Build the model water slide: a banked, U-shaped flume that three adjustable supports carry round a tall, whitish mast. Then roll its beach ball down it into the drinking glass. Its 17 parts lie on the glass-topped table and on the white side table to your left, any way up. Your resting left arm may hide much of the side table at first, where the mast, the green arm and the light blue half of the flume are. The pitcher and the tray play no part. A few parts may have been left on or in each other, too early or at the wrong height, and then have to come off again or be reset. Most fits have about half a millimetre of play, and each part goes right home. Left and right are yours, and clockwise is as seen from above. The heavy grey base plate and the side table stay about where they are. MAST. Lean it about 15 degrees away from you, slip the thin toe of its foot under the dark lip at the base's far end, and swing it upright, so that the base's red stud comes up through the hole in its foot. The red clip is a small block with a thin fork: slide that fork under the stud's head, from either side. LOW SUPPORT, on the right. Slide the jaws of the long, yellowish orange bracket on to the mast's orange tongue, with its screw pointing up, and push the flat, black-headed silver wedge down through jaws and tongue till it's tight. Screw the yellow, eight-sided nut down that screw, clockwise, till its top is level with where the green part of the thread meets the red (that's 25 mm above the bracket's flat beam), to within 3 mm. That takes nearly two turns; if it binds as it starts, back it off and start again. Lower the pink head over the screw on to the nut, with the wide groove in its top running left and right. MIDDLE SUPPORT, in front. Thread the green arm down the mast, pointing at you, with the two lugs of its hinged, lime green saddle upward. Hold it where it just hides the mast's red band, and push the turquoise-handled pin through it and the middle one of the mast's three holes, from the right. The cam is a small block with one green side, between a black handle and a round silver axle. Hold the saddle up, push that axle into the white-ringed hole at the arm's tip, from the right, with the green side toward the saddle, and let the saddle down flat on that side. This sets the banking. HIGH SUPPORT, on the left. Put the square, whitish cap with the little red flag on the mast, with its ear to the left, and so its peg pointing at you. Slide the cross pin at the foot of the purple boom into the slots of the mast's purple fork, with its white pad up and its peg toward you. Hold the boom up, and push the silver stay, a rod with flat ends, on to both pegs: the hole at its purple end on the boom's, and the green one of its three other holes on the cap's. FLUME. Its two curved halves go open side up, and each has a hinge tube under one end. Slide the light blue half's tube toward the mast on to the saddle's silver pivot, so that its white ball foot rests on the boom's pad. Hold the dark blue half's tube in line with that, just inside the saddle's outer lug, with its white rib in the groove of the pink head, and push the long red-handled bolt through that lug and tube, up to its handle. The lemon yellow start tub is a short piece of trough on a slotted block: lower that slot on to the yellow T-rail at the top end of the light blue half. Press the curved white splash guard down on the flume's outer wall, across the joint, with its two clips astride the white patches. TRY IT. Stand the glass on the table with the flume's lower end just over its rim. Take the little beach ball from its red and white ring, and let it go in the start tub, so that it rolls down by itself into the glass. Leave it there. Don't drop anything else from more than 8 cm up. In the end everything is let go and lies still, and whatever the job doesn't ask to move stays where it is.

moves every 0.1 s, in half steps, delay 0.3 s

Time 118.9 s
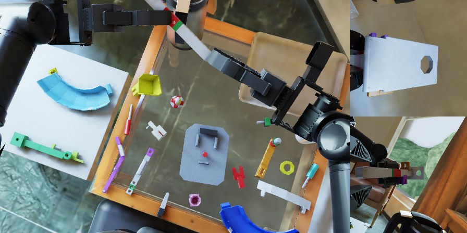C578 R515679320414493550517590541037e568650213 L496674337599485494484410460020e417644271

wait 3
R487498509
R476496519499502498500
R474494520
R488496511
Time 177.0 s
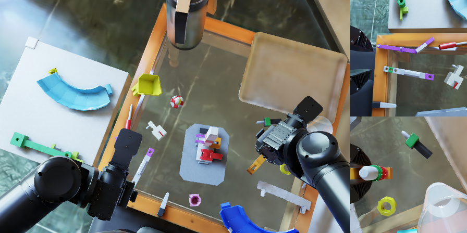C578 R560759278505600493568492428018e576644220 L463738255494600502593507465029e402650218

R483494502503538501490
R482496505504536503490
R484496504505536504490
R485494506506538504490
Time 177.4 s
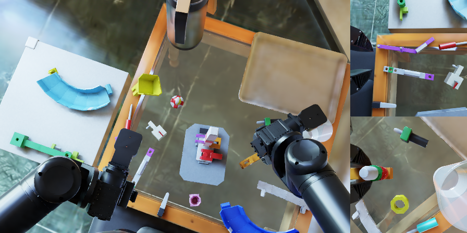C578 R557758278505600493545492411018e572648216 L463738255494600502593507465029e402650218

R487494505505538502490
R482494505506536504490
R482496505506536504490
R485496506506538504490
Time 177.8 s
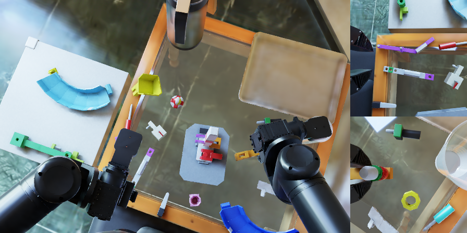C578 R555757279502600496519496402018e569650212 L463738255494600502593507465029e402650218

R481496507506538504490
R481502507504522503490
R479506504501506502490
R488508504
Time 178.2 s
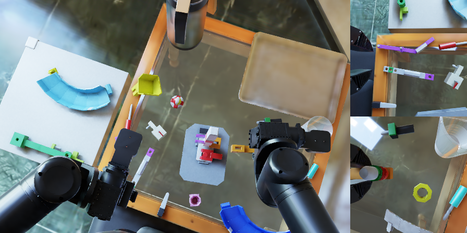C578 R553756281500600500491500400018e564653209 L463738255494600502593507465029e402650218

R489508505500504500490
R487508505
R485508506
R493504504
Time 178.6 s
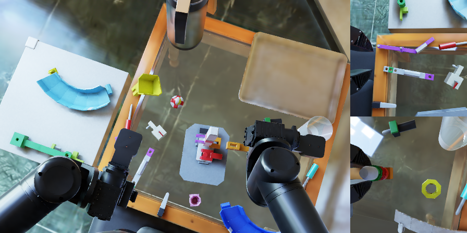C578 R549758281500600501484500401018e560654209 L463738255494600502593507465029e402650218

R497500504e510496506
Re512496505
R510500502
R509500500
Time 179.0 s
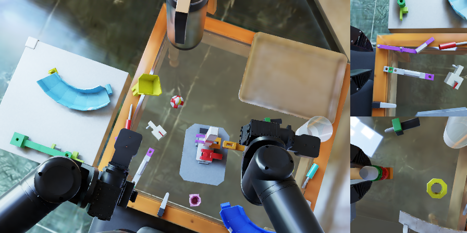C578 R547759281499600500483500402018e558654211 L463738255494600502593507465029e402650218

R508500498
R508500498
hold
hold
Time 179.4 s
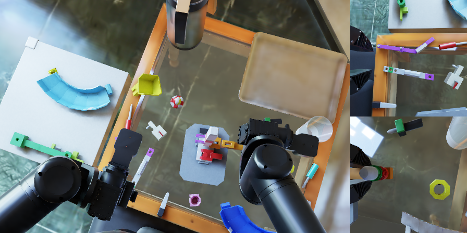C578 R546759282499600501483501401018e559653212 L463738255494600502593507465029e402650218

hold
R496500500
R490500503501502497490
R488498504
R479498504
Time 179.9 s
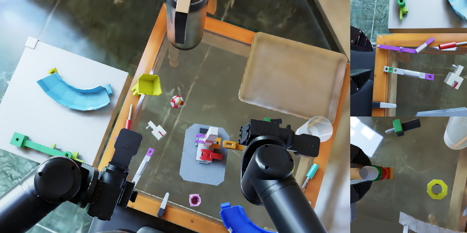C578 R547759282499600501483501401018e560653211 L463738255494600502593507465029e402650218

R481500503
R481500503e503496510
R481500503e506496512
R494498505
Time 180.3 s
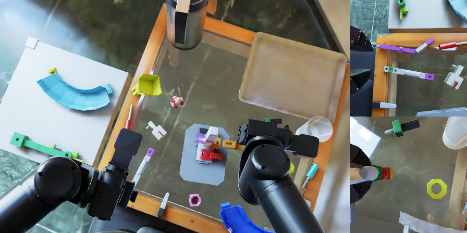C578 R547759282501600501482501402018e559653212 L463738255494600502593507465029e402650218

R497498504
hold
hold
hold
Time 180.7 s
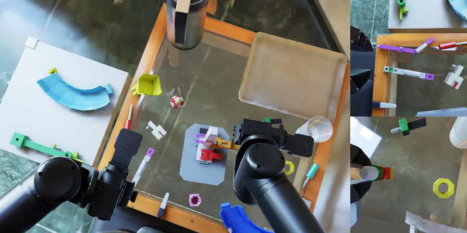C578 R544759282501600501482501402018e559653213 L463738255494600502593507465029e402650218

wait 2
R493500504
R488500504
R484500504
R481500503
R484498504
R484498504e504496512
R484500504e506496512
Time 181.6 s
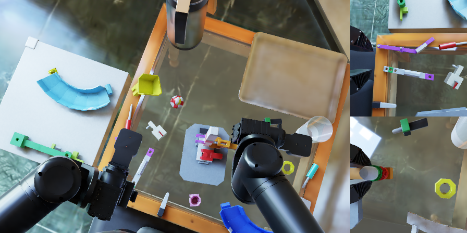C578 R543759282501600501482501402018e559653214 L463738255494600502593507465029e402650218

R493500504
R496500502
R495500503
R490500503
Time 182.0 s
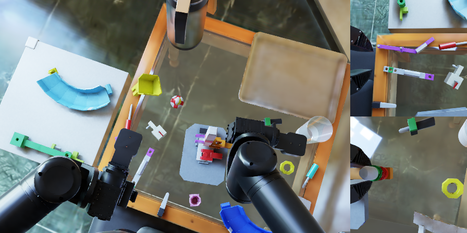C578 R540759283500600501482501402018e558652215 L463738255494600502593507465029e402650218

R486500503
R487500502
R492500502e505498506
R495500503e505498506
